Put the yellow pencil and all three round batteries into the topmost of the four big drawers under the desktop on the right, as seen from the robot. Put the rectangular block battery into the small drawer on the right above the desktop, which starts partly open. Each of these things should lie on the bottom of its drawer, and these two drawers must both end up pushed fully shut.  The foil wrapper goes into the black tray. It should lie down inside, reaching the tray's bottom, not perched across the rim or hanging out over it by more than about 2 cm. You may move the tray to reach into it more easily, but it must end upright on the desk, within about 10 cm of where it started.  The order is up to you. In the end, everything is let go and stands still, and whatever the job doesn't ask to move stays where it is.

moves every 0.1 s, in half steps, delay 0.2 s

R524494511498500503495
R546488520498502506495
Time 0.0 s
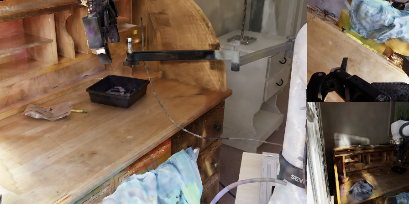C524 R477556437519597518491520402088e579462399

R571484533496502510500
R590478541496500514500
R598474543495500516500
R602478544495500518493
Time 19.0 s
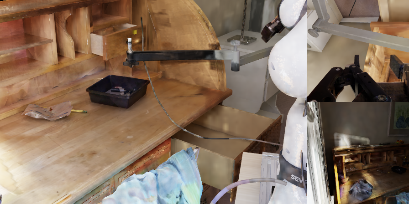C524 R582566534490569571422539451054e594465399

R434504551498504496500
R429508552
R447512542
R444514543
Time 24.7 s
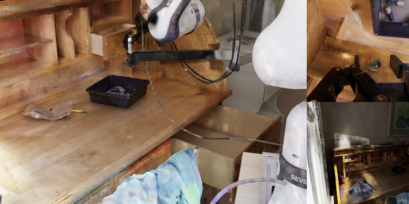C524 R479586571459571557442528423054e558486458

R501500498500500500460
R501500498500500500460
R501500498500500500469
R501500498500500500478
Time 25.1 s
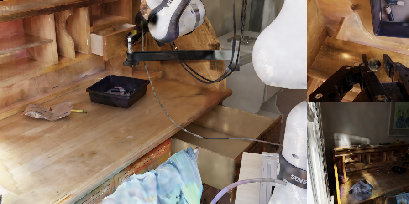C524 R479586571459571557442528423022e558486458

R501500498500500500478
R501500498500500500478
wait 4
R511500490
R520500484
R528500478
R532500475
R533500474
R533500474
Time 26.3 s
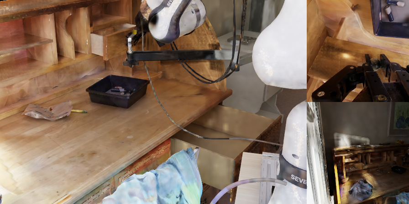C524 R480586570459571557442528423022e558485458

R533500474
R533500474
R533500474
R529500476
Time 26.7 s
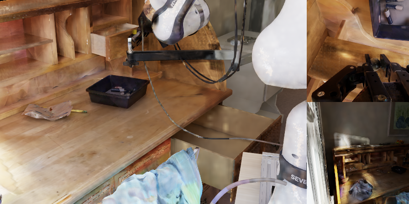C524 R482586568459571557442528423022e559484456

R525500480
R520500484
R516500486
R516500486
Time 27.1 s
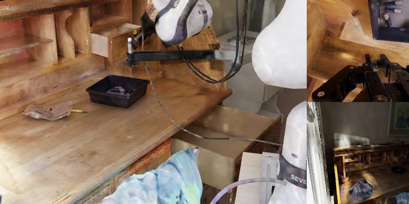C524 R484586567459571557442528424022e560483456

R515500488
R510500492
R505500496
hold
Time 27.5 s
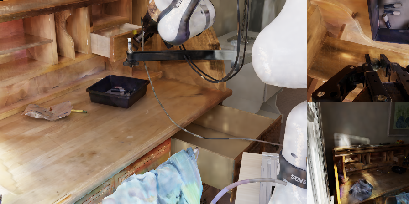C524 R486586566459571557442528423022e561482455

hold
R496500502
R496500502
R496500502
R496500502
R496500502
R496500502
R496500502
R496500502
R496500502
R496500502
R496500502
R496500502
R496500502
R496500502
R496500502
R496500502500500500524
R496500502500500500524
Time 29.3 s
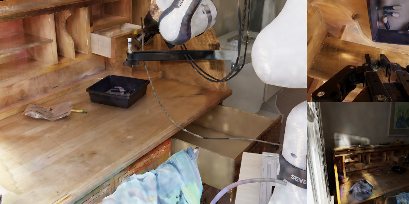C524 R486586565459572557442528423022e561482455

R496500502500500500524
R498500503500500500516
R500498504500500500506
R500498504
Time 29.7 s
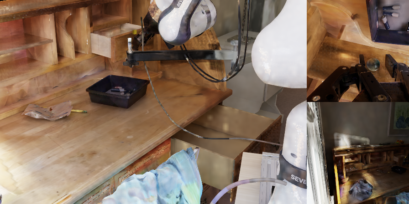C524 R486586565459572557442528423046e561482455

R501498503
hold
hold
hold
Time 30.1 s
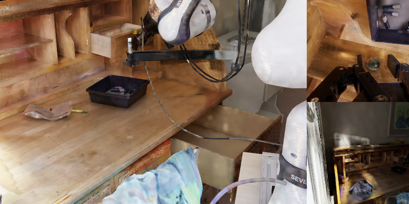C524 R485586566459571557442528423046e562482455

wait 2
R513482487
R523464472
R528456463502498497500
R535456456503494492500
R534462450510486485500
R529468450513478480500
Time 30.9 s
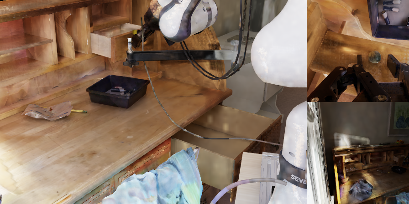C524 R486581565457570557442527423046e565480453

R525474450519470474500
R521474452523464472500
R519476455527462469500
R516476456528460471500
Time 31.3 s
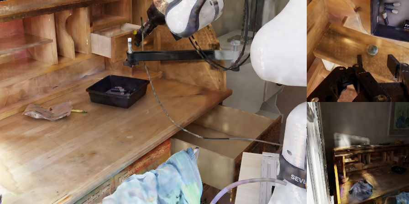C524 R488577561456569557455538419046e568477450

R514476456530458472500
R511476457530456472500
R510476459532456473500
R507476459532456473500
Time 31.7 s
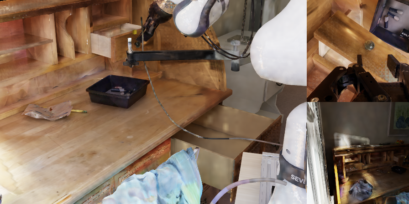C524 R488574557454568557479554419046e570476447

R501476458533458474500
R495474459533458474500
R486474458534458472500
R479472458534460472500
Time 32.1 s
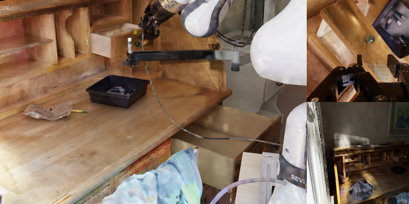C524 R487571555450565558503568427046e570475446

R467470458535462470492
R458468459537462471492
R442464461536466473494
R431462463538470474500
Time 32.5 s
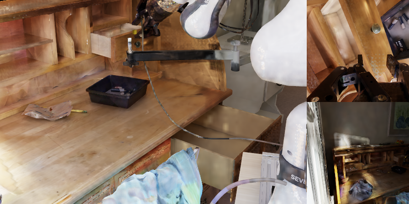C524 R480568552447562558530578445038e563474443

R424466466538474474500
R420470466536478473500
R423480465535480470500
R428488468535482468500
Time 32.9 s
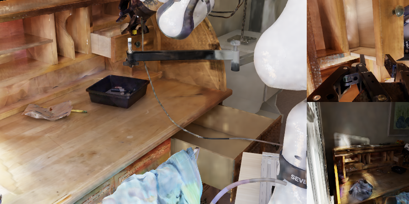C524 R469566550447559561545581462038e554473439

R437500472534482465500
R444512476534484462500
R451526483531486458500
R453534492533486455500
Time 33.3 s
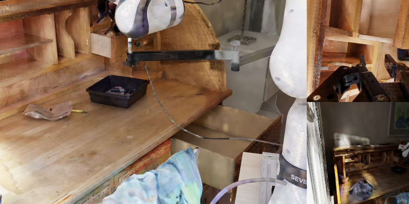C524 R457566544451558565562575479038e540474432

R457544496533490452500
R464550501531492451500
R477560509525502450500
R491566518523510448500
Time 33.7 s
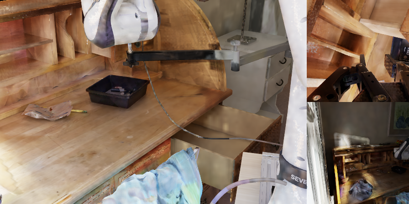C524 R450576539462561570582557494038e522482420

R508566531520522454500
R517560540520528458500
R515534540518526471500
R525530547517532477500
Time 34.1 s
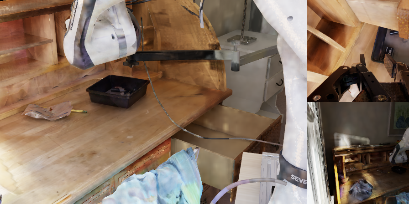C524 R452589539481566573592537490038e506495408

R538532548513538480500
R536518544509534487500
R540518545509538487500
R545524541508542488500
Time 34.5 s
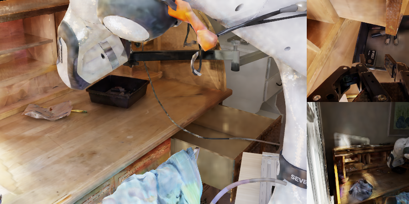C524 R458598542502566575594524477038e495514398

R537514535508536491500
R544514535508536488500
R554518534507536485500
R552514533508534488500
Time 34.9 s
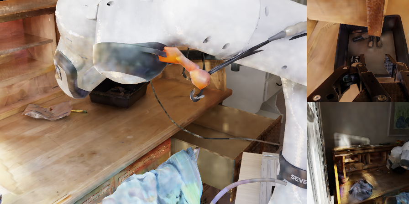C524 R466607545522566572590514460038e491529396

R554508534508530491500
R552502531508526491500
R548496526509524494500
R540490523508520495500
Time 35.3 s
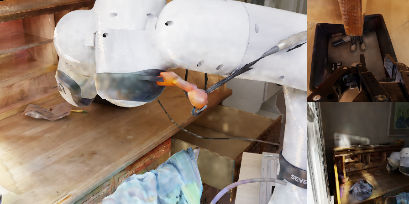C524 R474613546535565568586508449038e489536397

R528484520508516498500
R523478517507512500500
R519474515508510503500
R517472513508510503500
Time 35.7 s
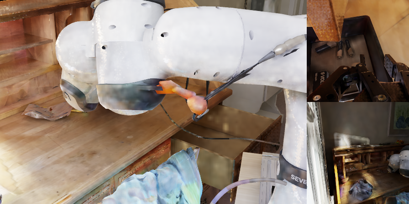C524 R480617547541563565583504444038e489539399

R519472512508510503500
R522472510508508503500e501474506
R523472508508508503500e501472506
R521474508507508504500
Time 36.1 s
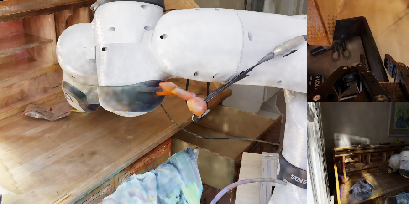C524 R482617547543563565582503443038e489540399

R513476506507506507500
R506476506506506509500
R501476506506504509500
R498476506506504509500
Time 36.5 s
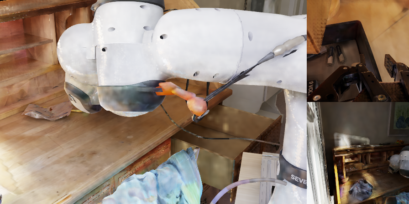C524 R485617547545561565581502441038e489540399

R498476506506504509500
R498474506506504509500
R498476506505502508500
R498480503501502506500
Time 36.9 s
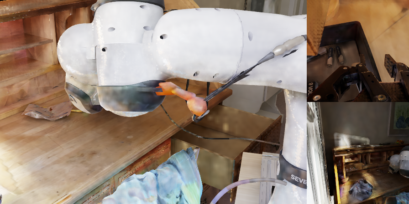C524 R485616548545561565580504441038e489539399

R499488502
R499494502
hold
hold
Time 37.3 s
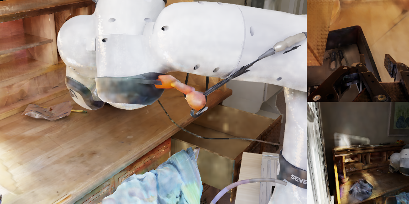C524 R484613548544561565580507440038e489537400

R500506500
R500506500
R500506500
hold
hold
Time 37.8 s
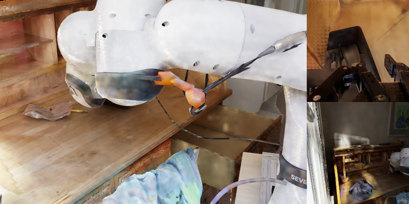C524 R484614548544562565580507440038e489536400

hold
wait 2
R501518503
R499536502
R499548502
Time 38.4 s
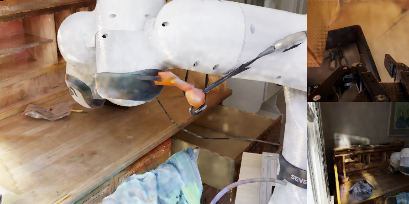C524 R485614548544562565580506440038e489536400

R495554504
R495538508
R493522507e500510512
R492508509e501502510
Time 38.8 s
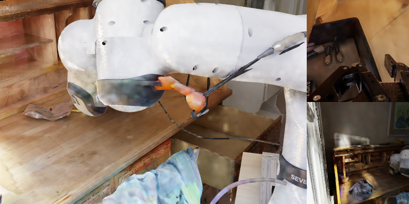C524 R485621547545561565580505440038e489539400

R493502507
R492500505502500504462
R493500503501500503462
R494500501501500503464
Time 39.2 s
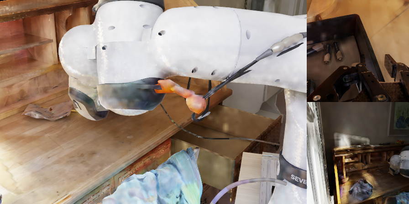C524 R485622548545561566580506440036e489540401

R497502501499500502475
R497502501499502502485
R504504498497502501491
R504504498497502501492
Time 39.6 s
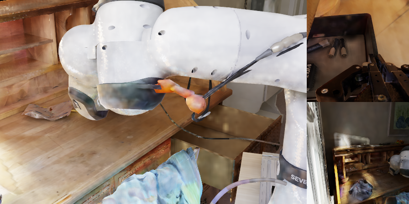C524 R484622548544560567580507441008e489540401

R505504496497502501492
R505504496
R505504496
R505504496
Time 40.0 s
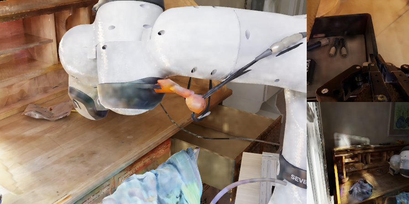C524 R484622549544561566580508440008e489540402

R505504496
R481492497501500503492
R458478499503500507492
R430472503505500510492
R408468508507500512492
R400474508508502510493
R403474512509504508493e500506522
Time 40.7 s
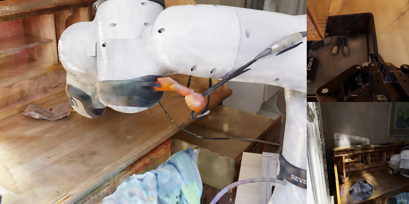C524 R476621548541563566579512440007e489539403

R423474501511508505493e500504514
R441474488512510503493
R465474459510518504493
R480472431508524503493
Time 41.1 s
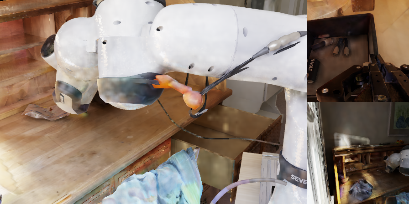C524 R467619548541562566577515438007e489539404

R489470436509520501493
R500464426509520501493
R511460419510522499493e503474440
R521460419510524499493e505472439
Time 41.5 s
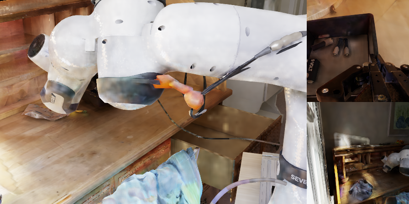C524 R465619539547563561570516430007e489538401

R526460410508522498493
R526462403507522500493
R526464407507518500493
R525464405509516501493
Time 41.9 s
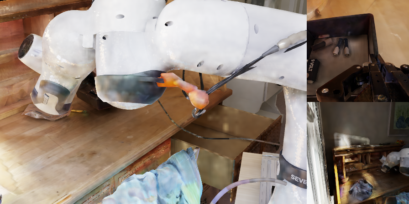C524 R468617526555563555561515422007e490534394

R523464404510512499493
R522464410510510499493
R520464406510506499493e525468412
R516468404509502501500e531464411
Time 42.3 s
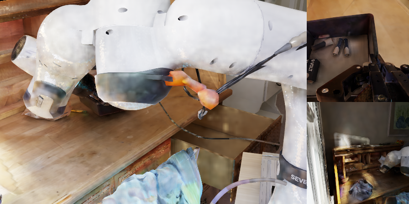C524 R470616514559562552556515419004e492531386

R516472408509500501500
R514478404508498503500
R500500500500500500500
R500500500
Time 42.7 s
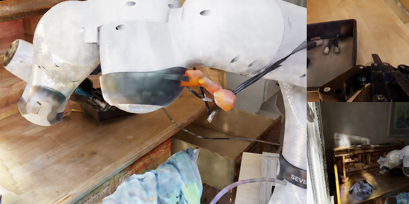C524 R471614501559561553557515419000e494528378

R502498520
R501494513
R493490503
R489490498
